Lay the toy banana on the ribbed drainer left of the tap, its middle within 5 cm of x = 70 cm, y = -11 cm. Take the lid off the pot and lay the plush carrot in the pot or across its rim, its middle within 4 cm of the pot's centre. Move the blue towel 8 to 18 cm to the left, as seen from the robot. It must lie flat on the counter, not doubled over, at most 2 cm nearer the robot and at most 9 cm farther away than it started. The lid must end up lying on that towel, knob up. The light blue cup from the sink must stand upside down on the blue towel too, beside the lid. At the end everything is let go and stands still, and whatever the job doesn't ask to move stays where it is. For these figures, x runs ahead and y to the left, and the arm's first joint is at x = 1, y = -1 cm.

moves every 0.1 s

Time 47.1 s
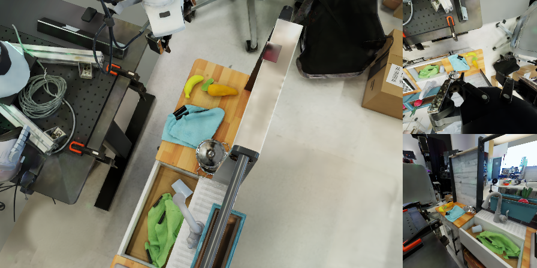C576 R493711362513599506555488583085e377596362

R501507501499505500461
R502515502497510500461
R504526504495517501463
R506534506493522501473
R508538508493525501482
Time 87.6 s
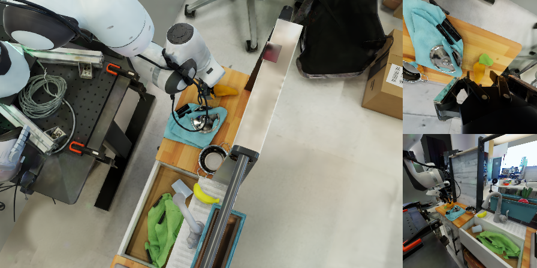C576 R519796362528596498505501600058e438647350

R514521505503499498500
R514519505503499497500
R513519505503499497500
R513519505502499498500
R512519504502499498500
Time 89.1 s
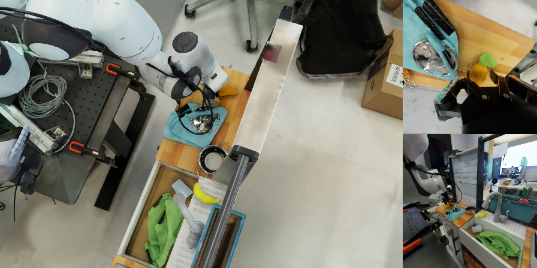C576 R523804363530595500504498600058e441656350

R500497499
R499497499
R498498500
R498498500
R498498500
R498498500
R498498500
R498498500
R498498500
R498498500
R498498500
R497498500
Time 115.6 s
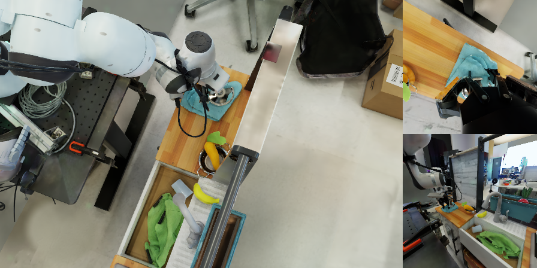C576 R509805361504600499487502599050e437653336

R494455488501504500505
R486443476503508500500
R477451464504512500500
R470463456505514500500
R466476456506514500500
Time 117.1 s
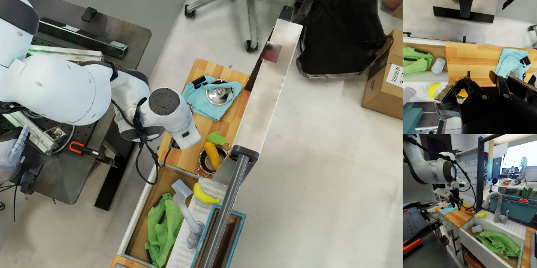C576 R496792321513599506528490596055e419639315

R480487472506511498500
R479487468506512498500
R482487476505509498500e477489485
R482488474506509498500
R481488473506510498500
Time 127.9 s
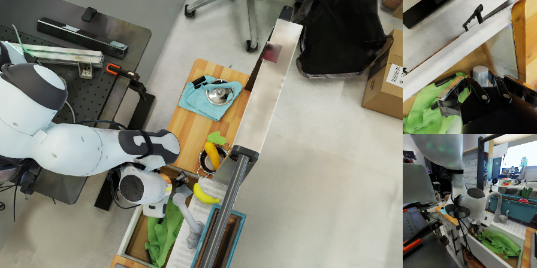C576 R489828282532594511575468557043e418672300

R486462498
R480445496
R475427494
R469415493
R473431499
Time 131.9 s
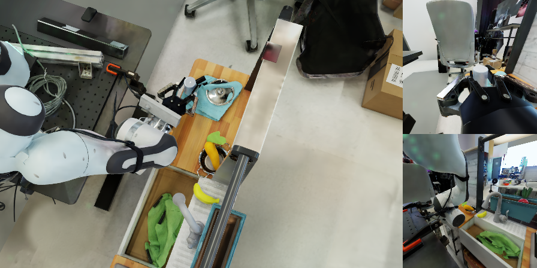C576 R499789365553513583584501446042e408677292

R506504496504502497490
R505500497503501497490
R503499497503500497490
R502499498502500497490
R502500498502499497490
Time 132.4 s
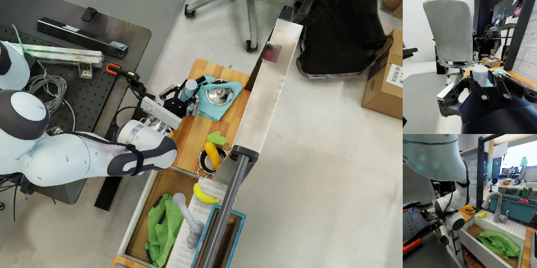C576 R501792364555511582583503444042e408682292

R501501499501499497490e506503504
R501501499501499497490e507502505
R501499499501499497490
hold
R501498499
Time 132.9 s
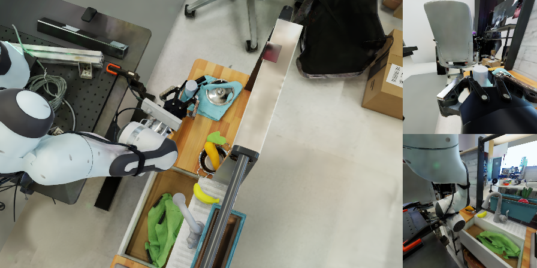C576 R501794364555510583583503445042e410683293

R501498499
R501497499
R501498499
R501498499
R501498499
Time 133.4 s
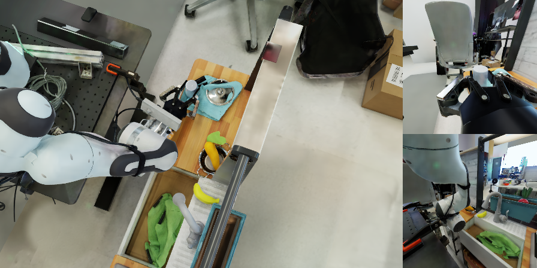C576 R501793364555509583583501445042e410683293

R501498499
R501498499
hold
hold
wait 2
R500499500500500500520
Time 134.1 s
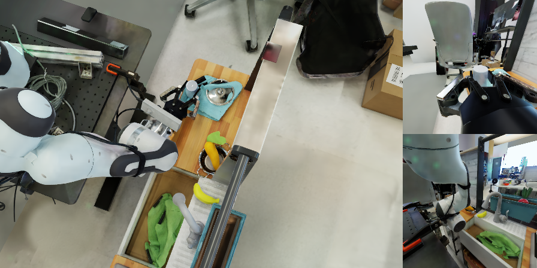C576 R501793364555509583583501444042e410683293

R499499500500500500520
R500499500500500500520
R500499500500500500514
R500499500500500500505
Re503496502
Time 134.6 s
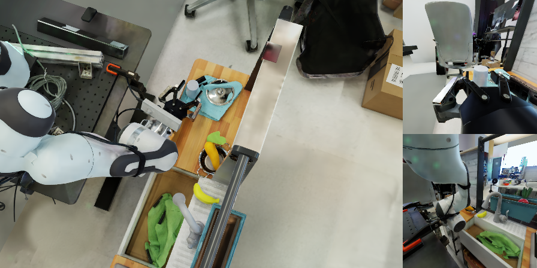C576 R501793364555509583583501444062e410683293

Re503496502
hold
R496486497
R494471493
R492450490
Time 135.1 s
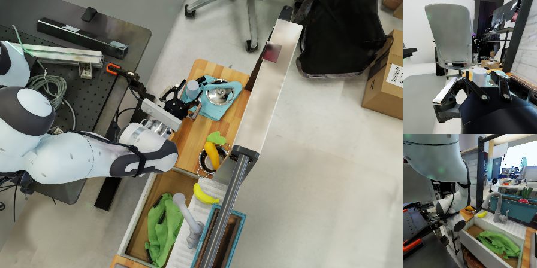C576 R502792364556508583583501444062e410682294

R488434488
R487429489
R485431491
R485451496500499503500
R486471500500499504500
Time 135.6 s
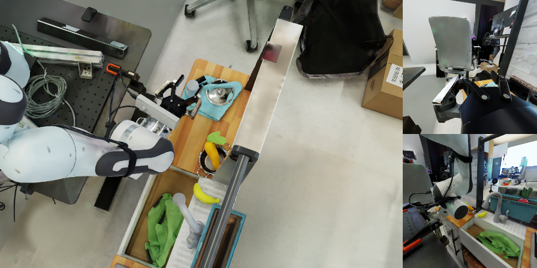C576 R501771359556508583583498444062e406663292

R489486503501499503500
R492493504501500503500
R494496503502501503500
R496496501
R497496499
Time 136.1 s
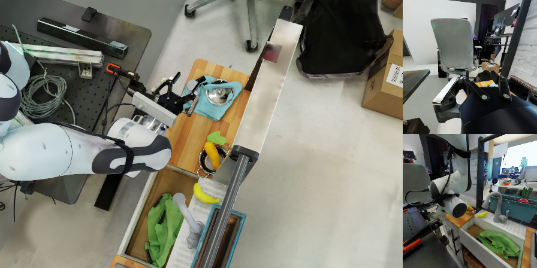C576 R498768360555508583584501445062e405660292

R499496498
R500498498
hold
hold
R500502501
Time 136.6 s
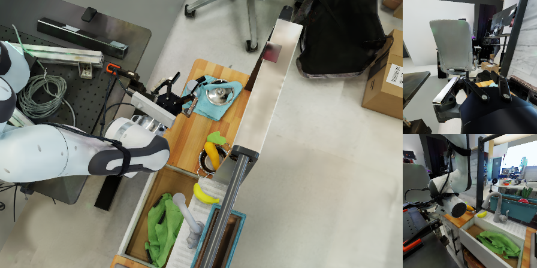C576 R498767360556509583583502444062e403659291

R500502501
hold
hold
hold
hold
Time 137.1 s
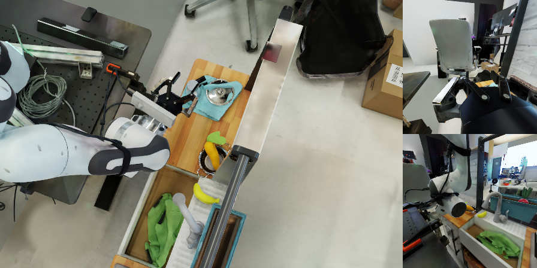C576 R498767360556509583583502444062e404659291

hold
hold
hold
hold
hold
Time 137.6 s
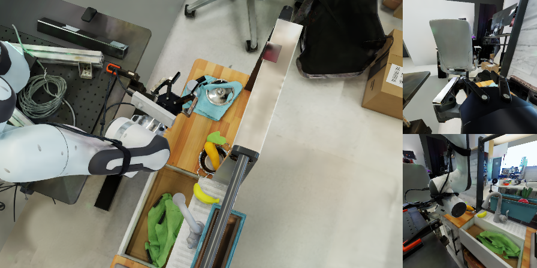C576 R498767360555509583583502444062e404659291

hold
hold
hold
hold
hold
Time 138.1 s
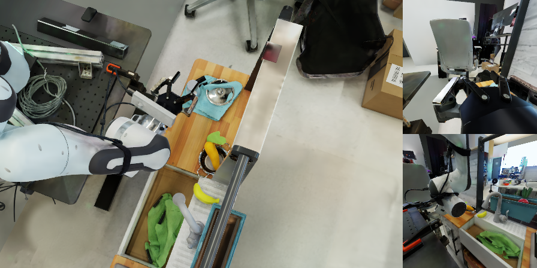C576 R498767360555509583583502445062e404659291

done
